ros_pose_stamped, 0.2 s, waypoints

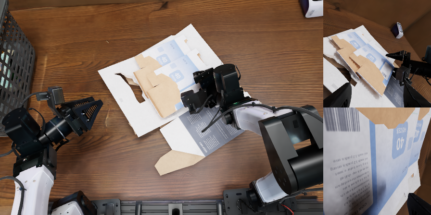R 377 -125 46, 67 36 -65, 59 27 76, 64. L 281 183 194, 65 -73 -21, -47 -60 65, 51. Camera 9 -30 870, 33 4 -94, -7 -99 -7
right_pose: {position: {x: 0.3765, y: -0.1246, z: 0.0460}, orientation: {x: 0.482, y: 0.770, z: 0.363, w: 0.206}}
right_gripper: {position: 0.0637}
left_pose: {position: {x: 0.2806, y: 0.1827, z: 0.1941}, orientation: {x: 0.778, y: -0.048, z: 0.444, w: 0.442}}
left_gripper: {position: 0.0506}

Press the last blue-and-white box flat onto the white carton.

right_pose: {position: {x: 0.3712, y: -0.1258, z: 0.0631}, orientation: {x: 0.484, y: 0.798, z: 0.303, w: 0.192}}
right_gripper: {position: 0.0642}
left_pose: {position: {x: 0.2804, y: 0.1825, z: 0.1940}, orientation: {x: 0.778, y: -0.048, z: 0.444, w: 0.443}}
left_gripper: {position: 0.0502}
